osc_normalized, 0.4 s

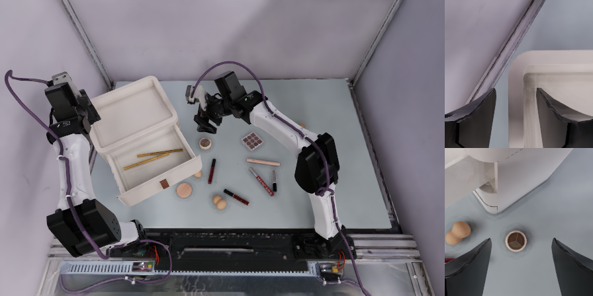R 388 105 199, 19 81 -55, 98 -12 16, 67. L 355 475 271, 74 43 -51, 50 -86 0, 44. Camera -175 7 949, 51 3 -86, 1 -100 -2

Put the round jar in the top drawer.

[0.070, 0.024, -0.280, -0.017, 0.097, -0.114, -0.58, 0.000, 0.000, 0.000, 0.000, 0.000, 0.000, -0.04]
